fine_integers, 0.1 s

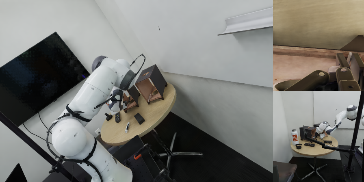R 689 -190 53, 53 -16 -83, 28 96 0, 11. Camera -583 -255 579, 94 -8 -34, -26 -80 -54
68931,-19019,5313,3660,25343,-1140,1085

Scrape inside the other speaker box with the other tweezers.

68279,-18789,5441,3839,25425,-1060,1848
